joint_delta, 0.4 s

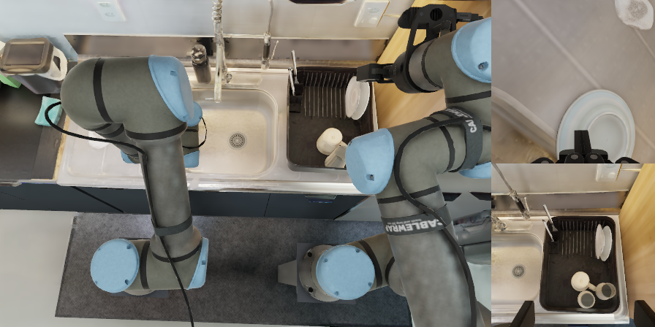R joints -73 -55 -112 -77 84 16, 380 -315 598, 46 1 -89, 0 -100 -1, 88. L joints -86 -134 -132 11 117 -127, 487 280 76, 21 49 -85, 66 57 49, 0. Camera -13 -42 1204, 31 2 -95, 3 -100 -1

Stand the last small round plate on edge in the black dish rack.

L410426553461653740501
